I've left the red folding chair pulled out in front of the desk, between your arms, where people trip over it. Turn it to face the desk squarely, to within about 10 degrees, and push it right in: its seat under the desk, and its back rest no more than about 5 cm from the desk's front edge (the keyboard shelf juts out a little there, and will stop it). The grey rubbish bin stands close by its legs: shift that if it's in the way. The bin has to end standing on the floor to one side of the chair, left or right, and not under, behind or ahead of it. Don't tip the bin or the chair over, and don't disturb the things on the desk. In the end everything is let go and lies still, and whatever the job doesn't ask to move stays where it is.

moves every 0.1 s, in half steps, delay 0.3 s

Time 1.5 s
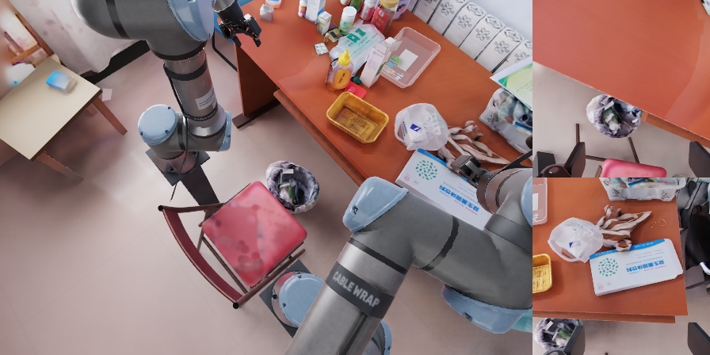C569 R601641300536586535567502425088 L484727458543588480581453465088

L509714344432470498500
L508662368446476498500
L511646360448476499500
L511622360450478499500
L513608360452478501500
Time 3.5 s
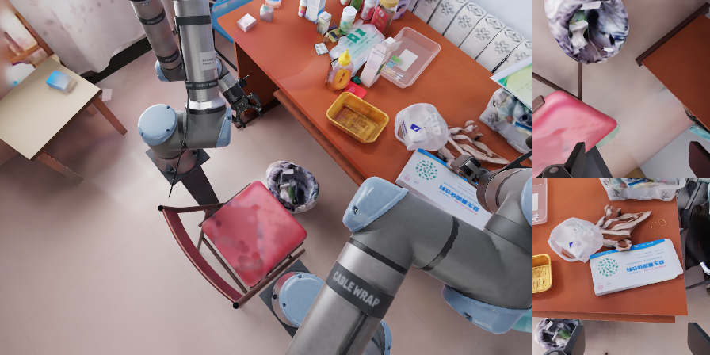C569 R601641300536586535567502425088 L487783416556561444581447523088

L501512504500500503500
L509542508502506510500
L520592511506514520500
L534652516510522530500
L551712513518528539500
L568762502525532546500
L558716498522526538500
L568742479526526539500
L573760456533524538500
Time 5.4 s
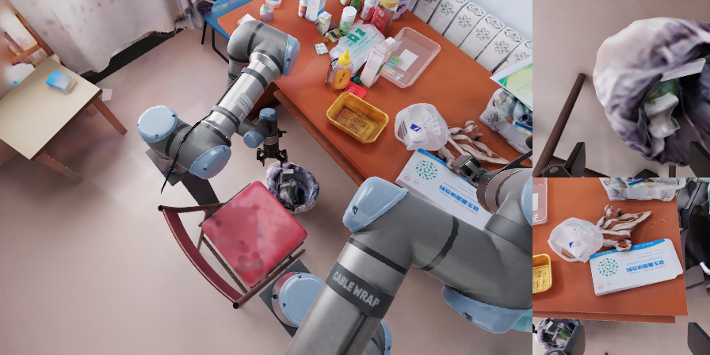C569 R601641300536586535567502425088 L507866400508592461598486487088

L504510501
L504506504
L503504506
L503502506
hold
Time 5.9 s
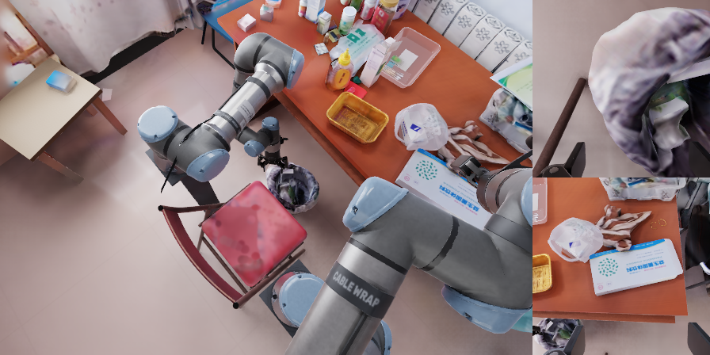C569 R601641300536586535567502425088 L507872396506593464598488485088

hold
hold
hold
hold
L497508492500498500491
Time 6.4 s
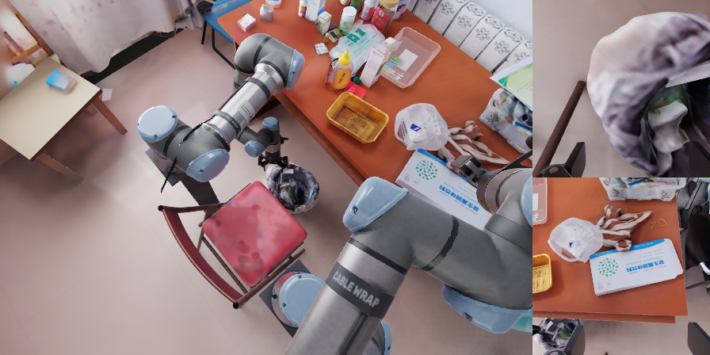C569 R601641300536586535567502425088 L508872397506593465598488485088

L496518485500496500491
L494526477500496500491
L494534472500494500490
L495536470
L494538469500494500500
L494536472
L497536475
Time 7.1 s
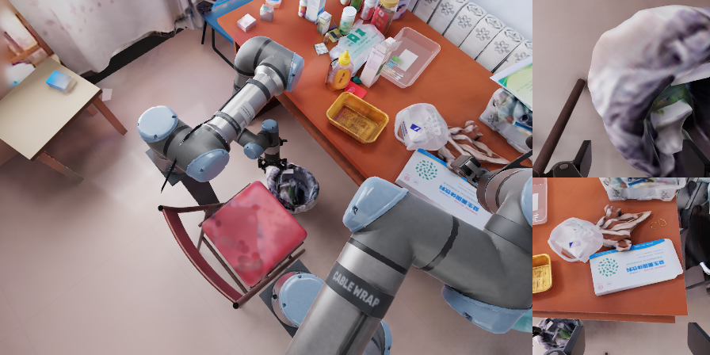C569 R601641300536586535567502425088 L507875395507593465598488487079

L498536479
L501534482
L503534486
L503530486
L503528489
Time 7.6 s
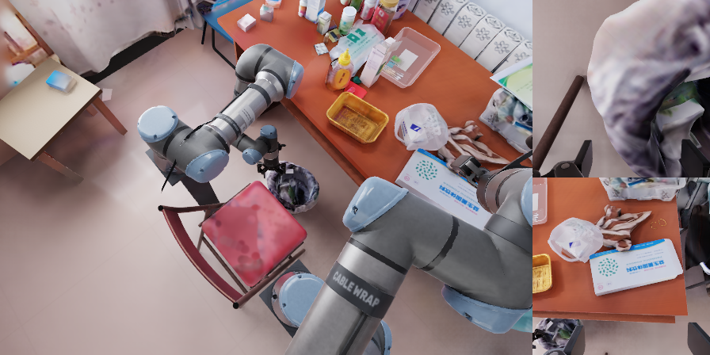C569 R601641300536586535567502425088 L506880391507593465599488489077

L503526489
L503522489
L503520491
L503518491
L501516493
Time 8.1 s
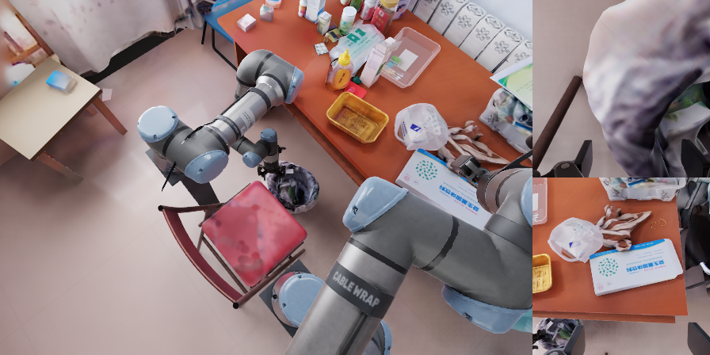C569 R601641300536586535567502425088 L507885389507593465599488489077

L501516493
L501514493
L501512493
L503512494
L503510494
